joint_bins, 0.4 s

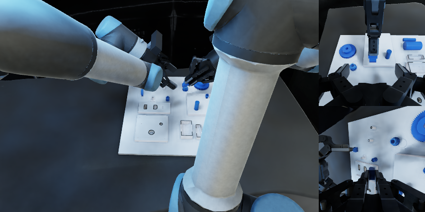R joints -210 -74 115 -116 -51 -24, 540 -223 115, 13 66 -74, -14 -73 -67, 11. L joints -214 -54 99 -158 -133 57, 554 -166 121, -14 -72 -68, -98 18 1, 85. Camera -124 0 723, 67 -11 -73, -16 -99 0

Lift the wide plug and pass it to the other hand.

128 128 128 128 128 128 0 128 128 128 128 128 128 255
